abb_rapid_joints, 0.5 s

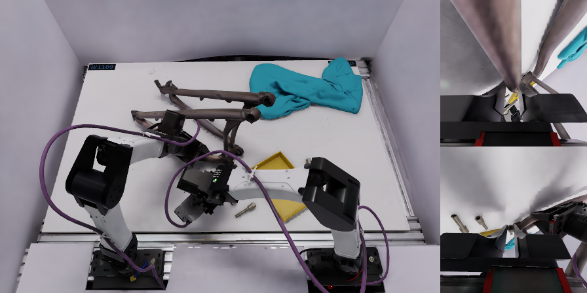R joints 70 111 78 -40 17 -68, 217 51 62, 37 16 -92, 62 69 37, 17. L joints -21 103 53 -11 17 -75, 335 89 28, 34 -44 -83, 66 -52 54, 28. Camera -176 24 953, 51 1 -86, 0 -100 -2
T_ROB_R: MoveAbsJ [69.8,111.1,77.7,-40.0,16.7,-68.2], vmax, fine, tool0;
T_ROB_R: g_MoveTo 17.2;
T_ROB_L: MoveAbsJ [-21.1,103.2,53.1,-10.6,16.6,-75.1], vmax, fine, tool0;
T_ROB_L: g_MoveTo 28.1;

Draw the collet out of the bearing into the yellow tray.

T_ROB_R: MoveAbsJ [64.4,99.9,72.4,-55.1,13.4,-63.2], vmax, fine, tool0;
T_ROB_R: g_MoveTo 0.0;
T_ROB_L: MoveAbsJ [-20.6,103.5,53.9,-11.2,16.6,-74.9], vmax, fine, tool0;
T_ROB_L: g_MoveTo 0.0;
